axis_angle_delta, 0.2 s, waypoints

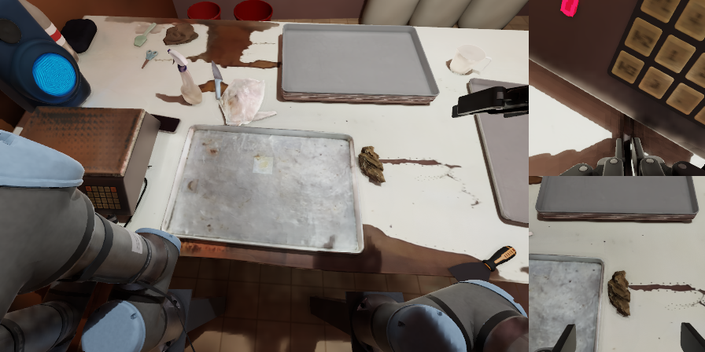R 374 -373 445, 50 -1 -87, -1 -100 1, 88. L 270 523 18, 40 12 -91, 47 -88 9, 10. Camera 83 4 773, 44 1 -90, 1 -100 -1

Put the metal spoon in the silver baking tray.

left position: -0.1 2.1 0.0; gripper: 0.0
